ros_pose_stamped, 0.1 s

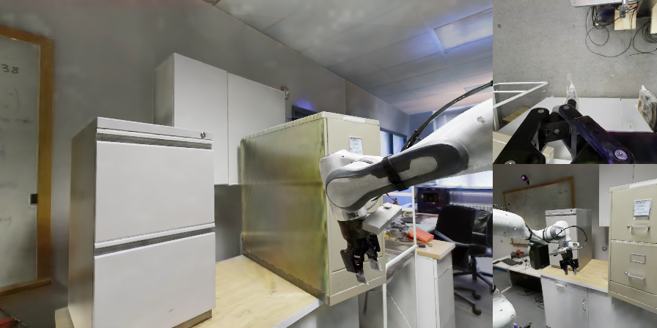R 144 392 244, 26 -13 -96, -97 3 -26, 62. Camera -516 56 522, 60 80 4, 80 -60 -2
pose: {position: {x: 0.1444, y: 0.3918, z: 0.2439}, orientation: {x: -0.685, y: 0.714, z: -0.137, w: 0.047}}
gripper: {position: 0.0623}

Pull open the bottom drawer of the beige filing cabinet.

pose: {position: {x: 0.2046, y: 0.4068, z: 0.2636}, orientation: {x: -0.751, y: 0.635, z: -0.148, w: 0.102}}
gripper: {position: 0.0439}
